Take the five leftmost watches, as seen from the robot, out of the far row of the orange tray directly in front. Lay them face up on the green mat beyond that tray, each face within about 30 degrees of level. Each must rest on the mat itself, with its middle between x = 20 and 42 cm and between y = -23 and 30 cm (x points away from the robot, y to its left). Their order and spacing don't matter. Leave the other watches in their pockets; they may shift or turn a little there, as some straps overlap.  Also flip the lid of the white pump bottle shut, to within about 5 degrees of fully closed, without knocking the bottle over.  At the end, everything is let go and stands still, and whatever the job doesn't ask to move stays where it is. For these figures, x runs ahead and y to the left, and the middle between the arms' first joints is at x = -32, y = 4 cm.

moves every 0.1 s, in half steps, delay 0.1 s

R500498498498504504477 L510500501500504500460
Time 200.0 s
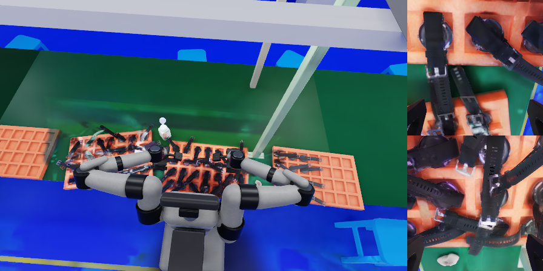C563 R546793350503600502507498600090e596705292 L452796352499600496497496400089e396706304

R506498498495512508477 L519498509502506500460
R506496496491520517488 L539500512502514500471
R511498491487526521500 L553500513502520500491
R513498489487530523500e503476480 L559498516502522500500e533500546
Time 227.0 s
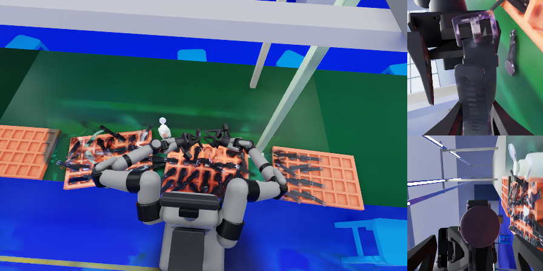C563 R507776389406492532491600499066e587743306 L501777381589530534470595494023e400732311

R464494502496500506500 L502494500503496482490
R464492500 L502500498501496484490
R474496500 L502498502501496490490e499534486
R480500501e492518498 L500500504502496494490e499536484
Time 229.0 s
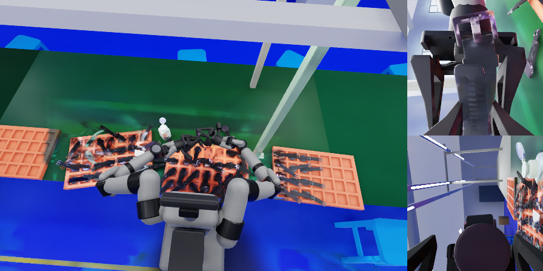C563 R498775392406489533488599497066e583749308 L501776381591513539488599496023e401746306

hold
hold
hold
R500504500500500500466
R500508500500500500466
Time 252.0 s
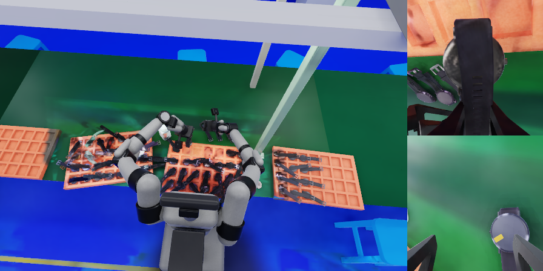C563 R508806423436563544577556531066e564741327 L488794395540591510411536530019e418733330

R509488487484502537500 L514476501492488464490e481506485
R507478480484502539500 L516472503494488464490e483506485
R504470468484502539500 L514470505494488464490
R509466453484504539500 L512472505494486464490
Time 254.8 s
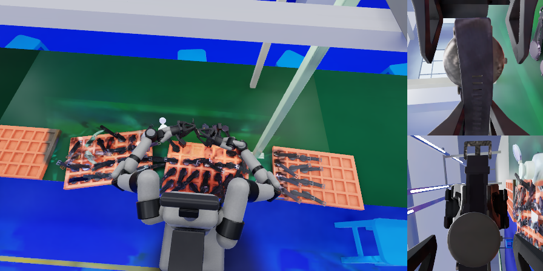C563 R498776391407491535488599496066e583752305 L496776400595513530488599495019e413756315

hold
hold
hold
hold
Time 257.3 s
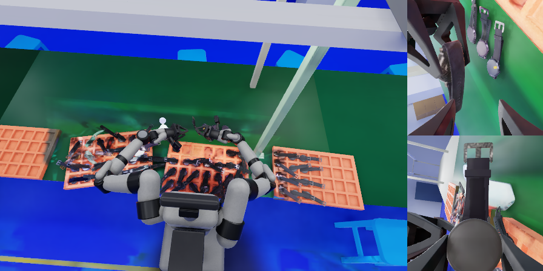C563 R497787403411526537535592519043e577750313 L482785395577554533452584475037e399741309

R496526536520500463490 L470522498486488533500
R496528534520500465490 L470524496486488533500
R492528531520500465490 L470522496486490533500
R494534528518500463490 L468522496486490533500
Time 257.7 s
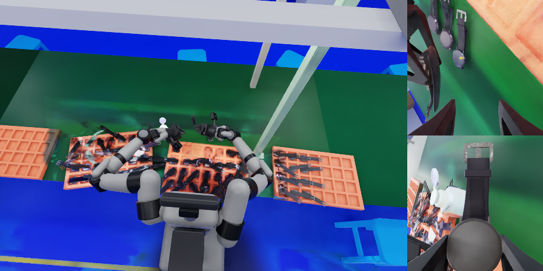C563 R496795410421545542559574531043e573748318 L475791394557576531435565462037e398735309

R492532527520500463490 L470520496486490533500
R492530529520500465490 L472522496486488533500
R492532527520500465490 L472522496486488531500
R494534528520502465490 L476520495486490531500
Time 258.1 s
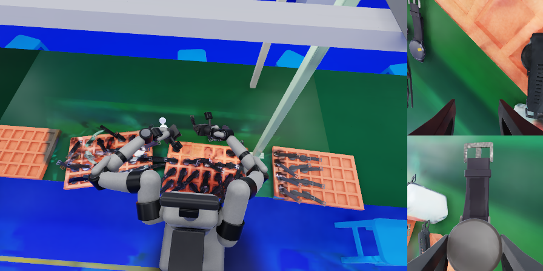C563 R495802414435559548576552539043e568747322 L469796393536590526425544450037e398733311

R490532527520500465490 L474520498486490533500
R490534527520500465490 L474524500486490533500
R491534525520500465490 L472528498488490531500
R493518514513500479490 L480522501493494520500
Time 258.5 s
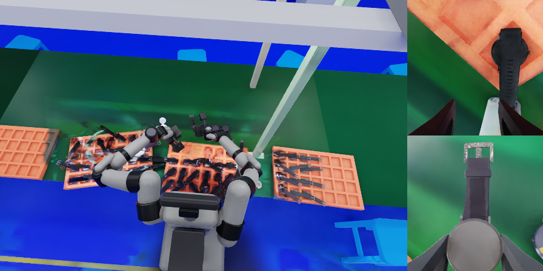C563 R494811419452567557586525544043e561748325 L465801391513597518421521443037e401733314

R493514510509500485490 L482522499493494514500
R501518514509502483490 L480522501493494514500
R498522508509500483490 L480526499493494516500
R494518506507500488490 L484522499495496514500
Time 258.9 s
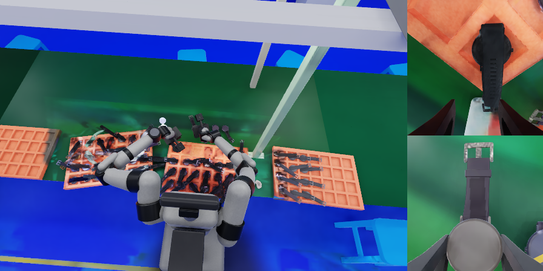C563 R494814420458569560588515545043e557748327 L462805391504599515421512440037e403735315

R496514506507500490490 L488516501497496510500
R498508504506500494490 L488510503498496506500
R498506502504500494490 L488510503498496506500
R502506506504500494490 L488510501498496506500
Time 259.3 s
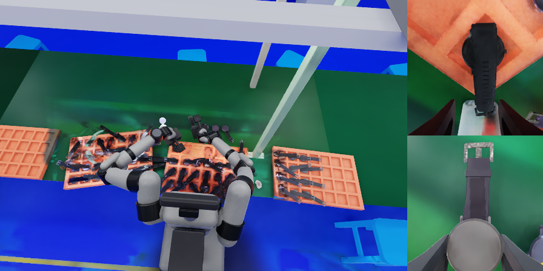C563 R493816421462569562589508546043e554749328 L461807391498599513421506439037e404736316

R498510504506500494490 L488512499496496506500
R498510504506500494490 L488512501496496506500
R496508502504500494490 L486512501498496508500
R498506502 L490510501498498506500e504488508
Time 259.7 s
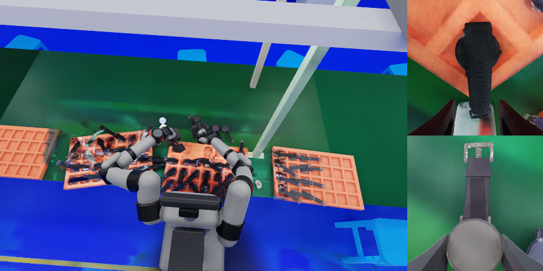C563 R493818422465569564589503546043e553749328 L460809391494599511422502438037e405736317

Re498512496 L494506500e502486506
Re500512494 L494498506
L498496506
L498500504
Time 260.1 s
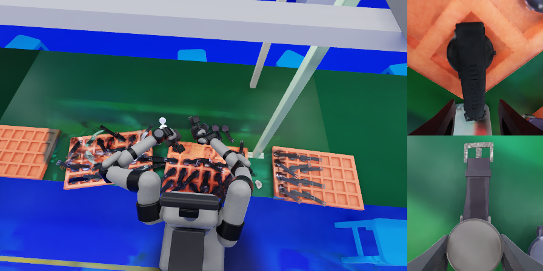C563 R493819422466570564589502545043e552750328 L459810390491599510421499438037e406735318

R500496502
hold
hold
hold
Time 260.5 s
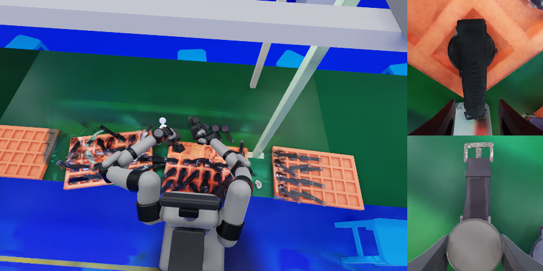C563 R493819422466569564589502546043e552750327 L459810391491599510422500438037e406735318

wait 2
R500502500 L500504500500500500507
R502504502 L500508502500500500507
R502506502 L500512502
R500504502 L500512500
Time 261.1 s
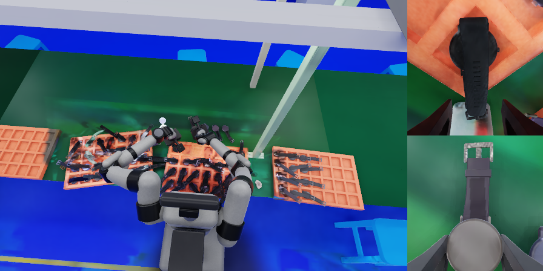C563 R493819422467569564589501546043e552751327 L459810391492599510422500437043e406736318

R498504500 L500512500500500500500
R496504500 L500514502
R496504500 L500514500
R496506498e498514494 L500514498
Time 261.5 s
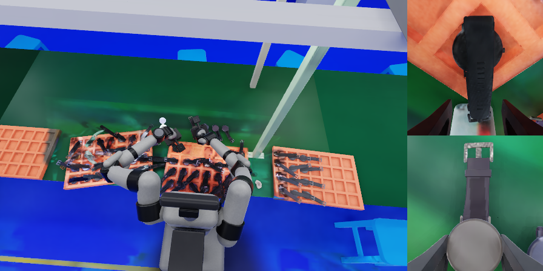C563 R494820422467569564589501546043e552751327 L459812392492599510423500436043e407736319

R494504500e498516494 L498514498
R494510494 L498516498
R490506495 L498514496e502496502
R494504498 L500514496e502496502
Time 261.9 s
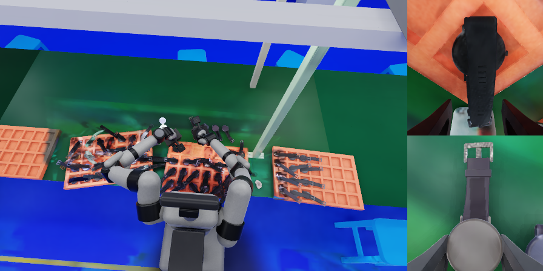C563 R494821422467569564589500545043e551753327 L459814392492599510423500436043e407737319

R494504498 L498514496
R494504498 L498508504
R494504498 L498506502
R496508500 L498508500
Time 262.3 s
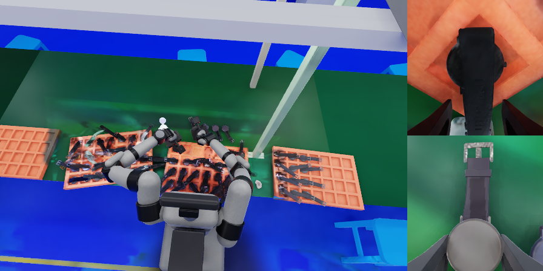C563 R493821422467569564589501545043e551753326 L459816391492599509423500437043e408737319

R496510500 L500508500
R496512500e494518492 L498508500
R494510498e494518492 L498506498
R494516494 L498504498
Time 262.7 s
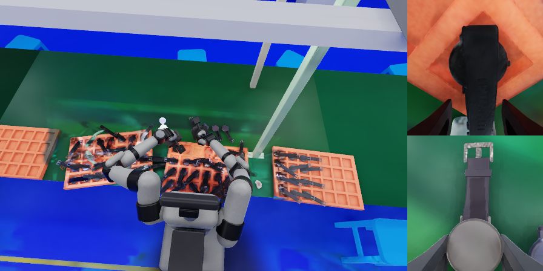C563 R495823423468569565590500544043e550754326 L459817392492599510423500437043e408738319

R490512495 L498504498
R492506497 L498504498
R496506496 L498504498
R496506496 L500504498
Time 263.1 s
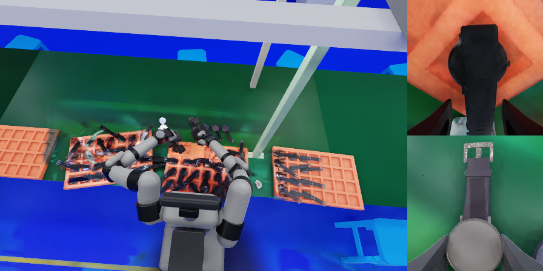C563 R494824423467569565589501545043e549755326 L459817392492599510423500437043e408738319

R496506496
R496506496
R496506496
R498506496
R500500500
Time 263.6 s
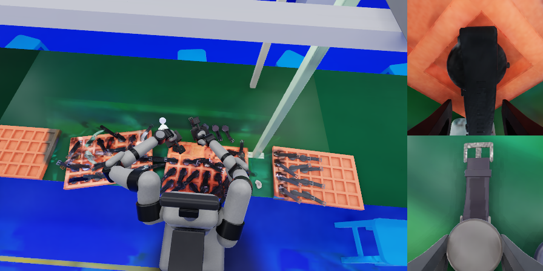C563 R493824423467568565589501545043e549755326 L459817392492599510422500437043e408738319

hold
hold
hold
R498500498500500500524 L500500500500500500464
R500500500500500500524 L500500500502498500464
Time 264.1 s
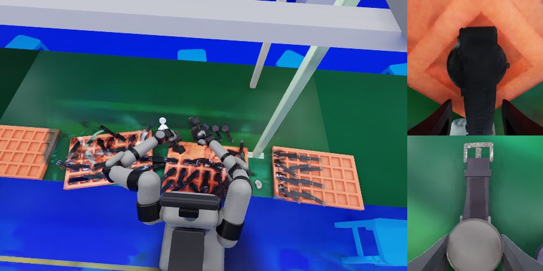C563 R493824423466568565589501545049e549755326 L459817392492599510422500437030e408738319

R502488498500500500517 L500498500500498500478
R504476494 L500498498500498500487
R507460492498500506500 L500486498500500500487
R521456491495502510500 L500472500500500500487
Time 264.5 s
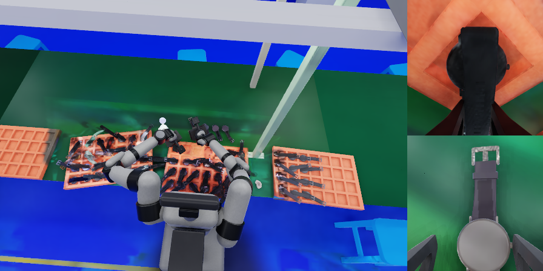C563 R492820421463568563588505546066e552755325 L459817392492599510423500436021e407737319

R532464492491502519500e543508479 L504458500502500496490
R534474494486504527500e539514478 L508446503506502494490
R534484492482502533500 L514436507511504483490
R527494484480500535500 L520434507514504475490
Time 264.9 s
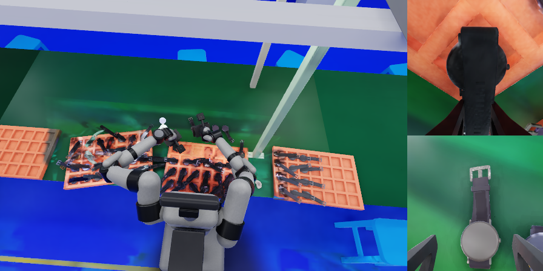C563 R496812420451566557586525545066e559756322 L461809391497599512422506438021e405734317

R529492486482502535500 L524436507518506471490
R530482492484502533500 L528442502516508469490
R526480492482500533500 L532450502516508469490
R527482490482502535500 L534462502516508469490
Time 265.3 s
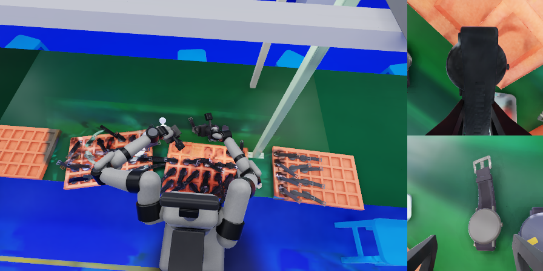C563 R499810418437559550577548541066e563756320 L466798393517596523423527443021e400729314

R528482492482502535500 L538470502516508469490
R531490488480502533500 L540470504514508469490
R525482480480502533500 L542470503514508469490
R520470475482502535500 L544468503516510467490
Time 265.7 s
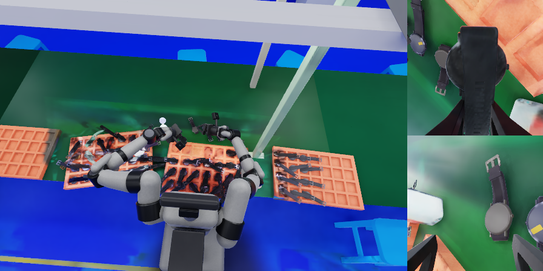C563 R504804416421545542559574532066e567756318 L474792395540585533429552452021e398729311

R518464463482500535500 L542468501516510467490
R515458455482500533500 L540470504516508469490
R513456451482502533500 L542470505516508469490
R513460451482502533500 L544468505516508467490
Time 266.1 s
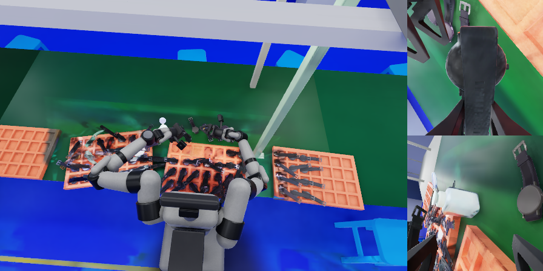C563 R505796409412530538540589523066e571757314 L481787395558572539439569462021e398732310

R515466449482502533500 L544468505516508467490
R515464449482500533500 L541470508516508469490
R515462449480500531500 L539472508516508469490
R515460451480500531500 L541470508516508467490
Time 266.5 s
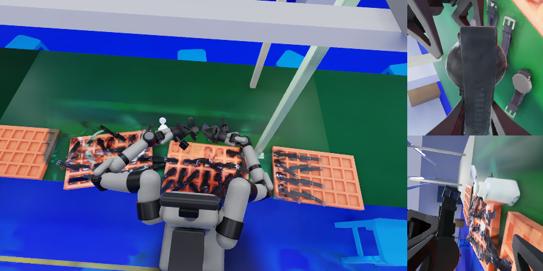C563 R506786398407508535512599509066e577761305 L490779397576550542457587476021e400738310

R511462453482500531500 L534474506516508467490
R507466457484502529500 L528482504516508469490e518532507
R504484472489500515500 L516490503511504481490e512516505
R490494493494502506500 L508496502507504486490
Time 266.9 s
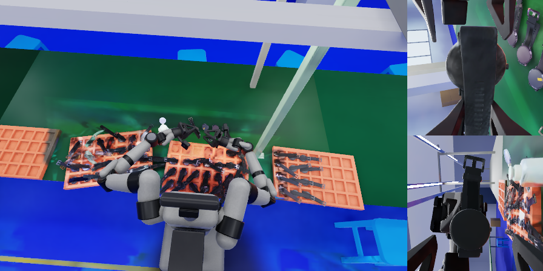C563 R507778390406493534492600499066e580762300 L495776398585531542473595485021e403744311

R474496504496502502500 L504494500509504483490
R468492506496500504500 L502496504509504483490
R468490502 L504500500507504486490
R484490505 L504496502503502492490
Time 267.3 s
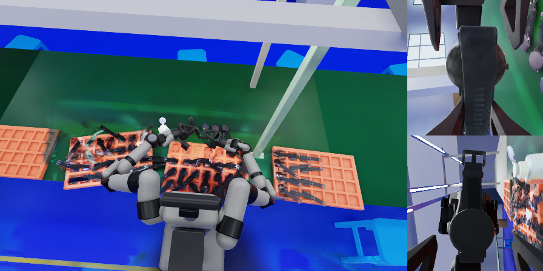C563 R503778390407491535489599497066e579763299 L496776397589520541482598491021e405748311

R488494505 L502494502504500494490
R486500505 L500494502
R482500505 L500496502504500496490
R484498507 L500496502502502496490e508522494
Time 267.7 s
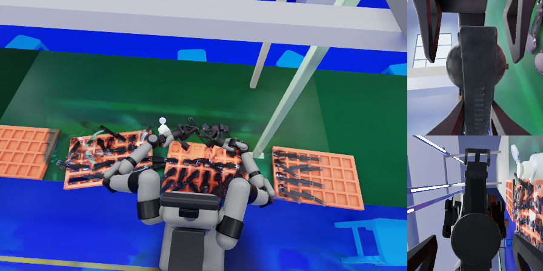C563 R501776391407490535488599497066e578764300 L496776398590516541485599493021e406750311

R488500505 L500496502502502494490e510526493
R488502505
R488502505 L506504496502502496490
R490502505e488512501
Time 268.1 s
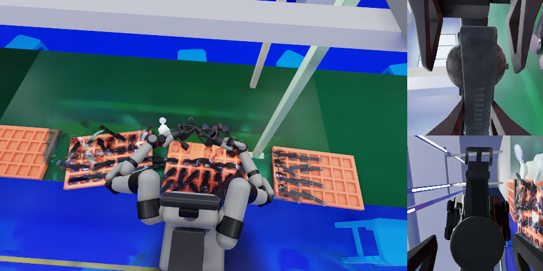C563 R498775391407489535487599497066e576764301 L496776398590513541488599495021e407753310

R496502502e490510499 L502496500
L500494500e502510496
R500506498 L500494500e502508496
R500504500
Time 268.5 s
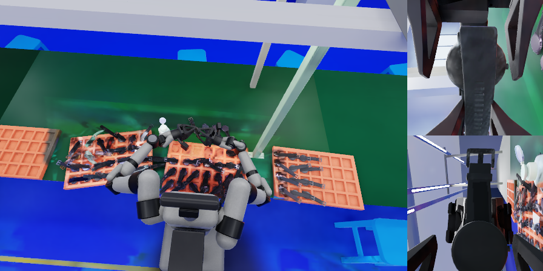C563 R498775392407490535488599497066e575765301 L495776398590511541490599495021e408754310

L504502498
hold
hold
hold
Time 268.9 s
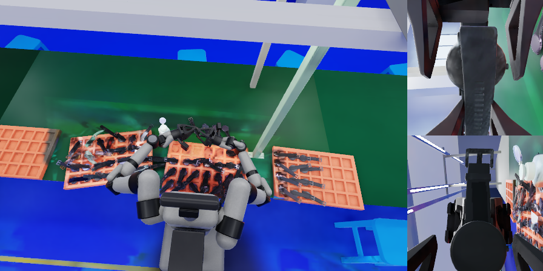C563 R498776392407491535489599497066e575765301 L496776398591512541490599495021e408754310

hold
R500502500498500500467
R500506500498500502467
R498504500500500502480
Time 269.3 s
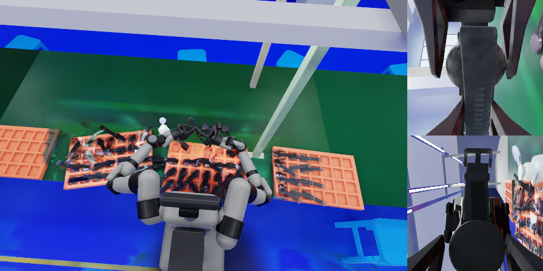C563 R498776392407492535490599496043e575765301 L496776398591512541489599495021e408754310

R498498500500500502490
R498498500500500502490
R500498500500500502490
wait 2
L498498498500500500518
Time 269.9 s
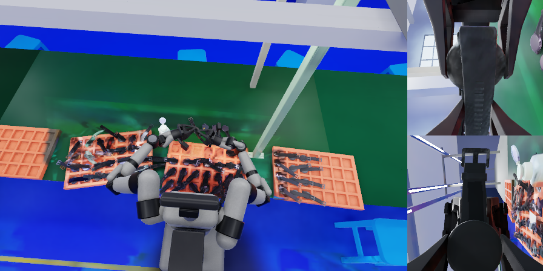C563 R498777392407491535489599496043e575766301 L496776398591512541489599495021e407754309

L494498496500500500518
R496502502502500496490 L473496488500500500515
R496508506505500492490 L453492481
R493516516511500481490 L436490474e462480464
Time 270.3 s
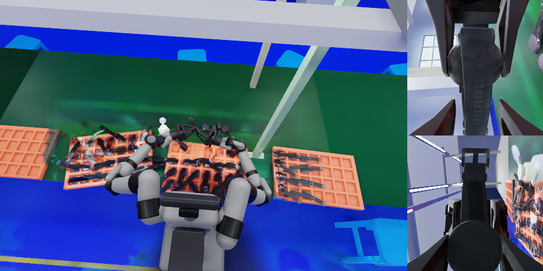C563 R497778392407492535491600498043e574765302 L491775396590512541489599495037e405753307

R489520523514500473490 L432488468e461480458
R491510521511500479490 L450496473
R489514521511500477490 L452498473
R489528523514500471490 L444488469
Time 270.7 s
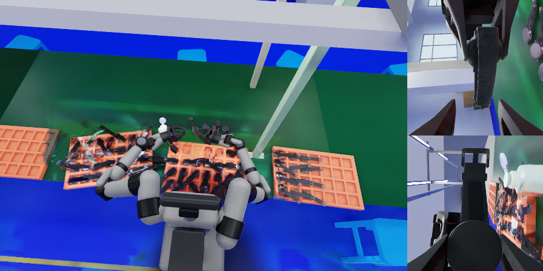C563 R495781396406503534506600506043e573764305 L480774391591512541489599495037e398748301

R491520521512498475490 L446488477e474482470
R491516523513498477490 L448492475e478486467
R490520525516500471490 L448496465
R489516519513500477490 L454500471
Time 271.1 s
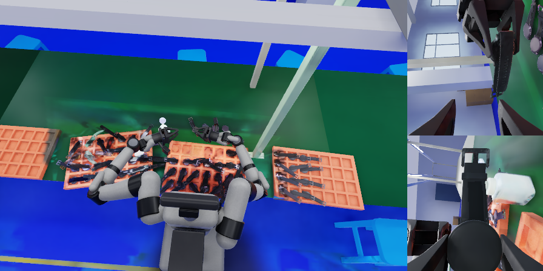C563 R493786400408518534524596516043e572762309 L469771386590512541489599496037e393743296

R489516521513500477490 L448492477
R492524527514500471490 L444484469e478468471
R491518521512500475490 L448492475e484482471
R491516523514500475490 L454506469
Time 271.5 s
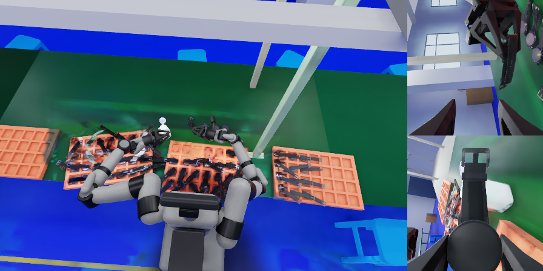C563 R491789403411528535537590523043e570761312 L459767383590512542488599498037e389737291

R492522527516500471490 L447506459494502498500
R491516523513500477490 L456500473e498520460
R487518523514500475490 L468512476494500498500
R486528527518500467490 L465518478492498498500
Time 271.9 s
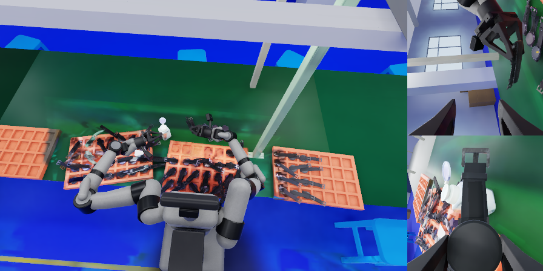C563 R489793407416539537551580532043e567759315 L451764377591512539489599497037e388736285

R476534526520500463490 L476500493
R474532528522500465490 L490500501e511538485
R474532528522500465490 Le513544487
R476534526520500463490 L496496506
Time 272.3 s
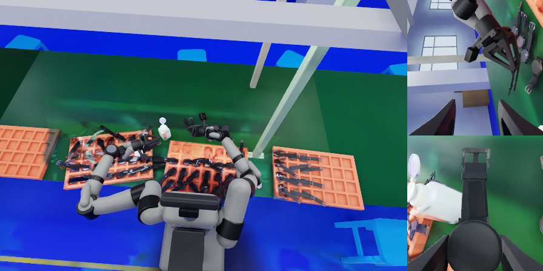C563 R484802412429555544570557543043e561757320 L448767375591512539490599493037e389743281

R474530526520498465490 L496494506
R472528528522498465490 L496498504e512528495
R474532528522500465490 Le515538491
R475532524520500467490
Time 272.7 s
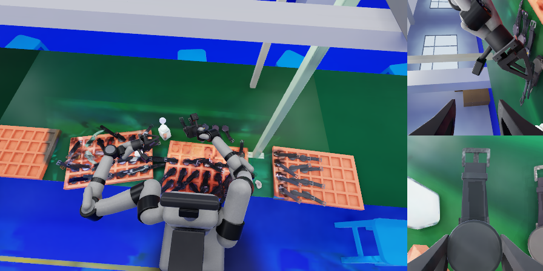C563 R479810416443565551581531550043e553755324 L447766376591512540490599495037e391747280

R485518515513500479490
R491514513511500483490
R499518514513502481490 Le514530495
R495522508511500483490e474512500 Le516532495
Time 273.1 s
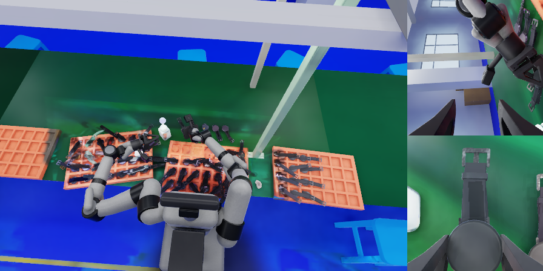C563 R476815418453568556584515552043e547755327 L447766375591513540488599495037e392750280

R493516508509500487490e476514497
R496516506505502492490
R500512502504502494490
R500506504504502494490
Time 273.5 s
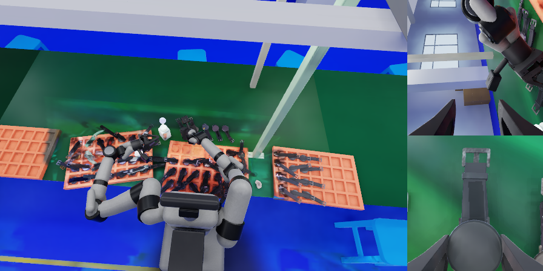C563 R475817419457569558584507553043e543756327 L447766376591512540489599495037e393752279

R500506508506502494490
R498506506506500494490
R500508504506500494490 Le508514498
R500508504505500492490e488512495 Le508514498
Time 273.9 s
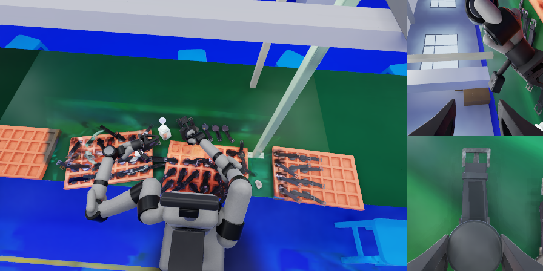C563 R475819420459569560584504553043e541756327 L447766376591513540489599495037e394753279

R500504506504502494490e490514493
R500504500
hold
R502496504
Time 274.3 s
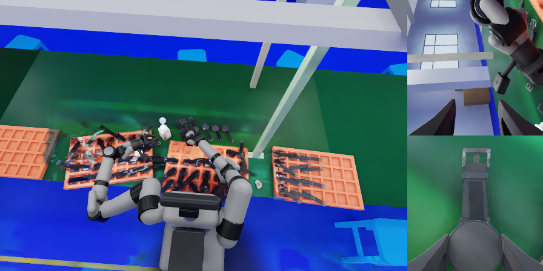C563 R474821419462570560585500553043e539758326 L447766376591512540489599495037e394754279

R504496504
R504496506
R502498504
hold
